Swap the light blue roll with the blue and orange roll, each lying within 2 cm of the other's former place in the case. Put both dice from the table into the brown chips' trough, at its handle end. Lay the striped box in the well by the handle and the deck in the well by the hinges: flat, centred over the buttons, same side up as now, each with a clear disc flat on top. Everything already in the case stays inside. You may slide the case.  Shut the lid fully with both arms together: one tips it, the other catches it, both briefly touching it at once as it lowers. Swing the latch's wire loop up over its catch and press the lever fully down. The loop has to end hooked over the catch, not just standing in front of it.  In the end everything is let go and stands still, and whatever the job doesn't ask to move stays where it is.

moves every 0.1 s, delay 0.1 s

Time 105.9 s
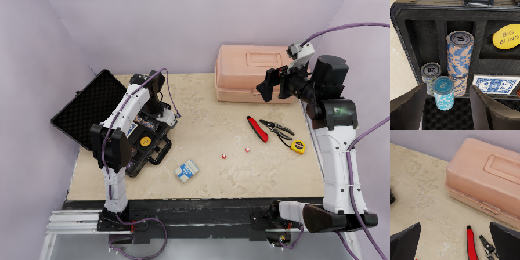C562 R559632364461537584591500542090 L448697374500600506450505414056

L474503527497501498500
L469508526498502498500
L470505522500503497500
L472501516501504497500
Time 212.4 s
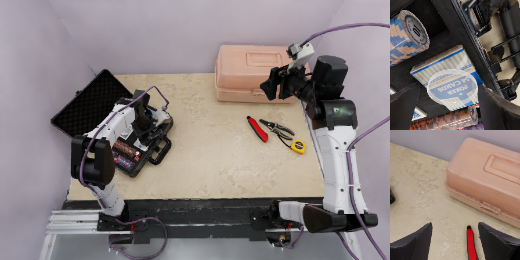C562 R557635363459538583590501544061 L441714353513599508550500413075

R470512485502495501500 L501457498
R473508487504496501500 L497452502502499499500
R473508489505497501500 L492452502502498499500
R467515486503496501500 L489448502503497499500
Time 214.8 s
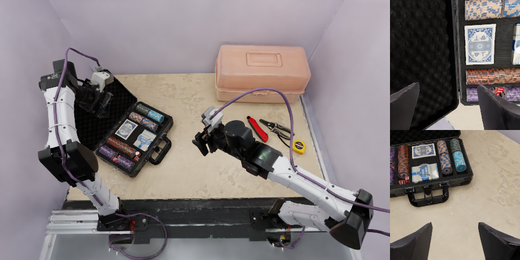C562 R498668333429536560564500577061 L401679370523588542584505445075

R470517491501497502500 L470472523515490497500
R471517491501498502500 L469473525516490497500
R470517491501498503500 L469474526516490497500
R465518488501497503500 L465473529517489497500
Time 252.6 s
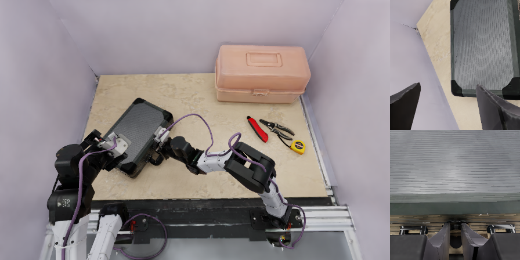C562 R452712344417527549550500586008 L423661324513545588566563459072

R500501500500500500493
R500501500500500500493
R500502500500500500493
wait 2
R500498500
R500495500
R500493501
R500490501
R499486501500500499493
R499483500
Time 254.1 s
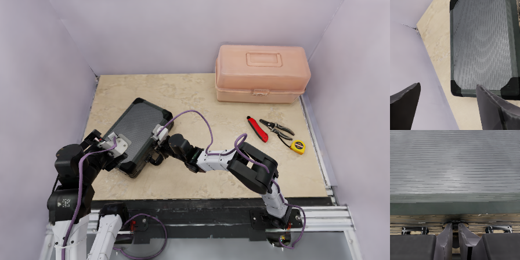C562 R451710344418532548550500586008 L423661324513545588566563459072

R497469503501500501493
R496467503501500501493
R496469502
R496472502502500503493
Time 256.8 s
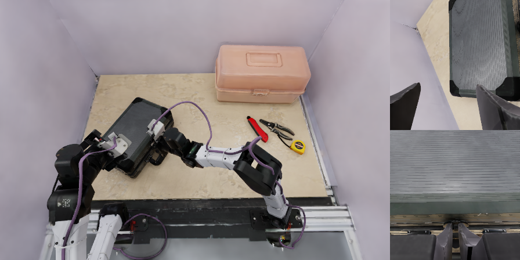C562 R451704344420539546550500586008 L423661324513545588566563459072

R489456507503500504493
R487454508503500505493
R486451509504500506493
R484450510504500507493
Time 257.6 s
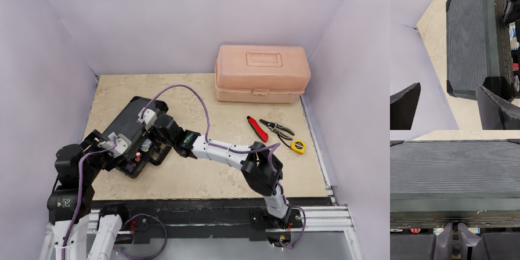C562 R446688347421541546550500587008 L423661324513545588566563459072

R483473511
R481475512
R480474513502501503493
R478473514504501506493
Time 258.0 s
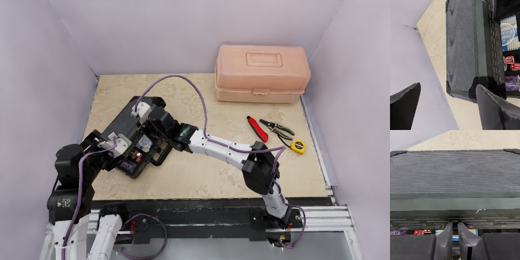C562 R444683348423545544550500587008 L423661324513545588566563459072

R477472515505501508493
R477474515506501510493
R476474515507501511493
R475474516508501512493
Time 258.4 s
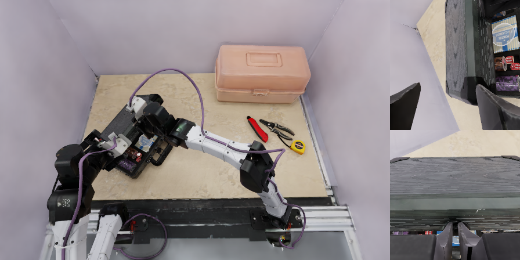C562 R441679350422545545550500587008 L423661324513545588566563459072

R475474516508501512493
R476476516508501512493
R477478515507501512493
R479482513507501511493
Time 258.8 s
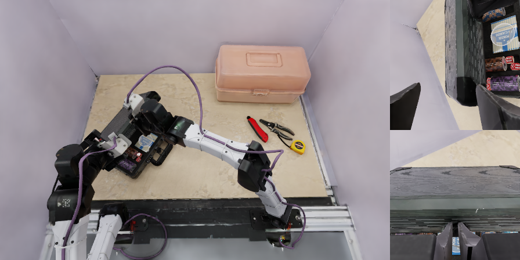C562 R439676351421542545550500587008 L423661324513545588566563459072

R481484513506501510493
R482485512506501510493
R482486512506501510493
R483487511506501509493
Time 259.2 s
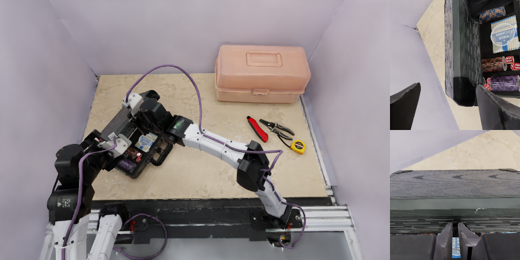C562 R438675351421541546550500587008 L423661324513545588566563459072

R483487511506501509493
R484488510506501509493
R487491509505501508493
R489494507504500506493
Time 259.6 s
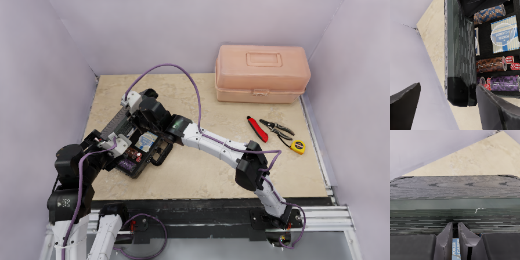C562 R436672353419536547550500587008 L423661324513545588566563459072

R492497505503500504493
R495500503502500503493
R498504502
R500506500
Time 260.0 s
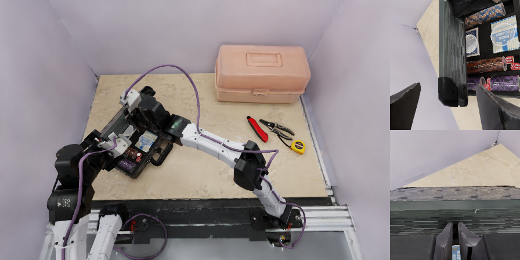C562 R433670354417530548550500587008 L423661324513545588566563459072

R502507500
R502508499
R503508499
R503509499499500497493
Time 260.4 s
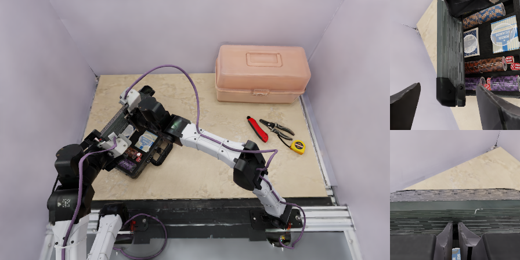C562 R433669355417529548550500587008 L423661324513545588566563459072

R503509499498500497493
R504510498498500496493
R504510498498500496493
R504509498498500496493 L497507503
R504509498498500496493 L494514506
R504509498498500496493 L491520510
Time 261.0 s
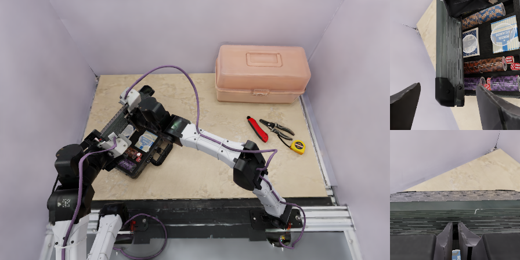C562 R433669355417528548550500587008 L422662324512545589566563459072

R504509498498500496493 L490525514
R504509498498500496493 L491523516501503501500
R504509498498500496493 L493520517502504501500
R504509498498500497493 L496515514502504501500
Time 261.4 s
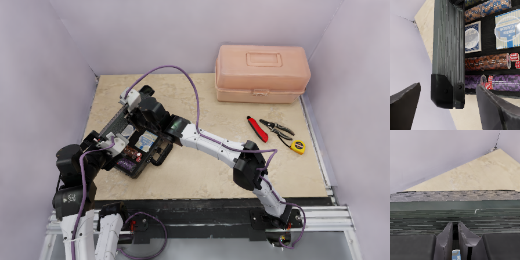C562 R433669355417528548550500587008 L418668327510546589568562461072

R503509498498500497493 L496513513501504501500
R503508498498500497493 L496512512501504501500
R503508498498500496493 L495514511501504501500
R503508499498500496493 L497514509500503501500
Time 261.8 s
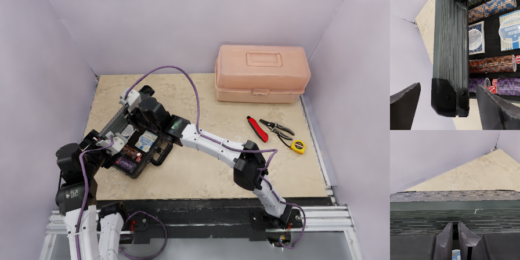C562 R433669355417528548550500587008 L416671329510544589568563461072

R503508499498500497493 L498513508500504501500
R503508498498500497493 L499511508500503501500
R502508498498500497493 L497513508500503500500
R502507498498500497493 L497514507
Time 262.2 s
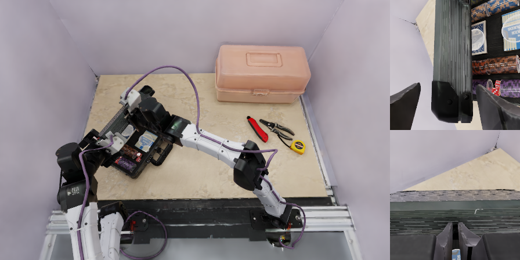C562 R433670354417529548550500587008 L415672331511544589567563461072

R501506499 L497513506
R501505500 L499512506
R500504500 L500510505
R499503501 L500510503
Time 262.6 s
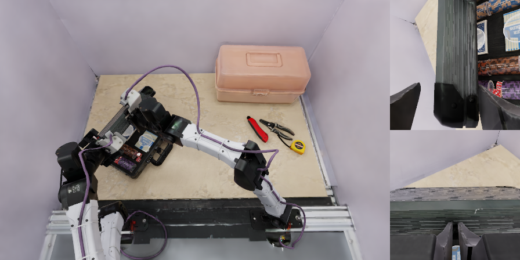C562 R434670354418530548550500587008 L414674332511544589567563461072

R499503501 L500509502
R499503501 L500509502
R498502501 L500509502
R498502501 L500509502
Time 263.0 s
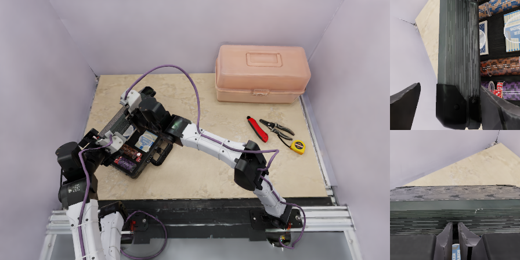C562 R434671354418531548550500587008 L414674332512543589567563461072

R498502501 L500508501
R498502501 L501505501
R498501501 L501502501
R498502501
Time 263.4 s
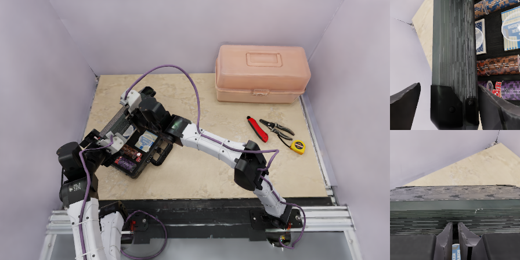C562 R434671354418531548550500587008 L414676333513544589566563459072

R498502501
R498502501
R498502501
R498501501500500501514 L498498501498500499500
R498501501500500501511 L495496503497500497500
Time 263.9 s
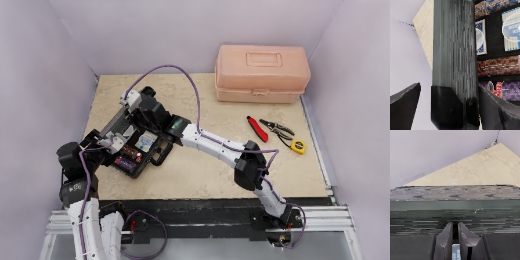C562 R434671354418532548550500587008 L414676333513544589566563459072

R498501501501500501509 L491493505496500495500
R498500502 L489487506497500494500
R504496498 L491482505498501494500
R510493495 L489480506499500495500
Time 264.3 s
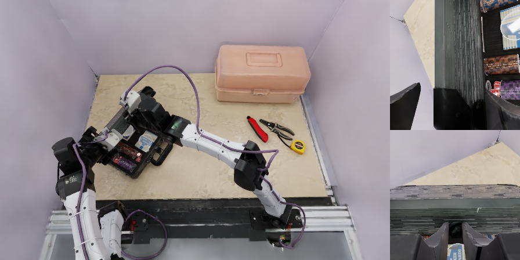C562 R434671354418532547550500587018 L412677335517549586571554455072

R519491493494502506500 L487479507499500495500
R527489491487503510500 L486478508499500495500
R524484499482504515500 L485477509499500496500
R517461509482505524500 L487481508498500496500
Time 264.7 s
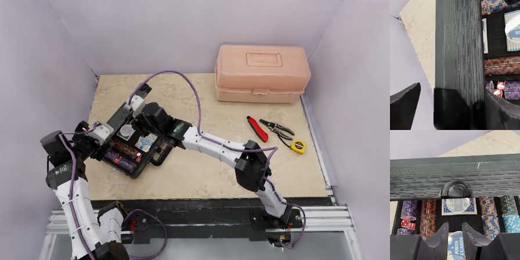C562 R439684352421542546553508584018 L407674338519551584575548454072

R507440515483506531500 L488484507498501495500
R501438514484505533500 L488485506498501494500
R496441511484504533500 L487485506497501494500
R493446509483503533500 L487486506497501494500
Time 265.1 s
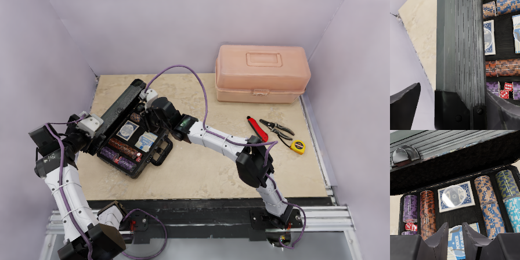C562 R442682359420538546558534574018 L401672341522552582578542453072

R492453511483503532500 L488487506497501494500
R492460513482503531500 L489489506497501493500
R491467514481504529500 L490490506496502493500
R491471514481503528500 L490491506496502492500
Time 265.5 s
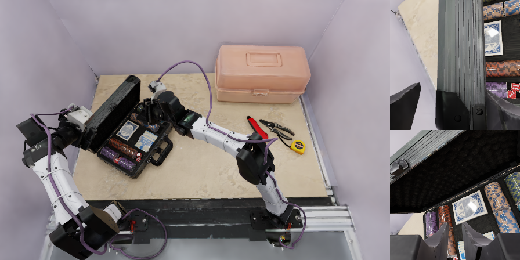C562 R441680363416531546554559559018 L396670345524554581580536452072

R490468513482503529500 L490491505496502492500
R489462512483504530500 L490492505496502492500
R487457512484504531500 L492493504496502492500
R486456512484504531500 L493494503496502492500
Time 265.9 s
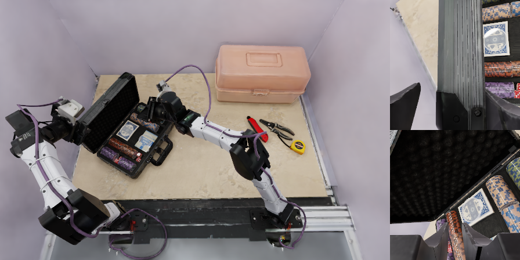C562 R440686367416529546548579538018 L389670349527555579582530451072

R485456511485504531500 L495495502496501492500
R485456511485505531500 L496495502496501492500
R486455509486505530500 L497495501497501492500
R487452509489504529500 L500495499497502492500
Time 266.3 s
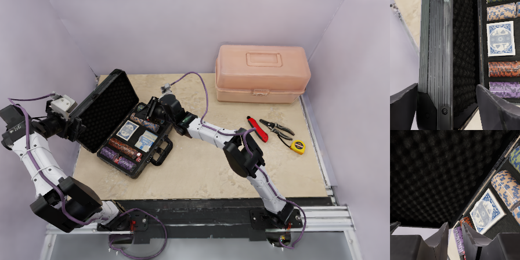C562 R436690370415525546536592516018 L385670351529557577583525450072

R489450508492504527500 L503494497497502493500
R492447506497503523500 L506493496498502494500
R492448505499502521500 L509493495498502494500
R492448505499503521500 L510493494499501495500
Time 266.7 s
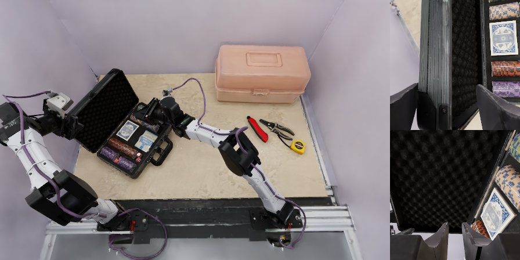C562 R433691371415522547526597501018 L383671352531557576584522450072

R491451506498503521500 L510492494499501495500
R492456506497503520500 L510493494499501495500
R494456505500502518500 L510493494499502495500
R496453502503502516500 L510493494499501495500
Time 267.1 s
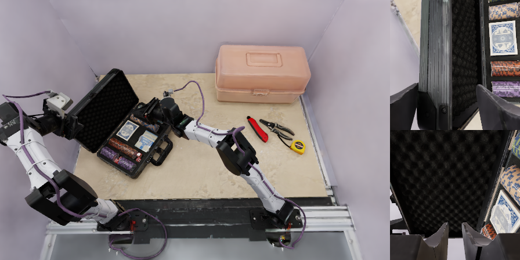C562 R432691373415520549518598491018 L383670352531557576584521449072

R497450501506501514500 L508495495499501496500
R497447500507500513500 L506498497499501497500
R497449499508500512500 L505500497
R497449499508500512500 L503500498
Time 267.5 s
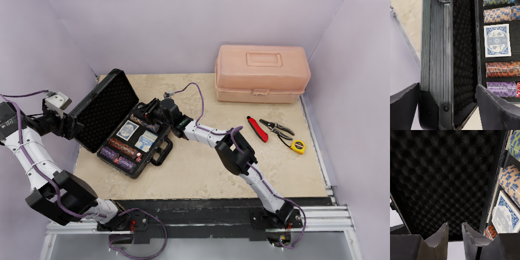C562 R431691374415518550515598489018 L385669351533556575584519449072

R498453498508500511500 L502501499
R499460498507500509500 L502501499
R500468497505500506500
R500473497504499504500
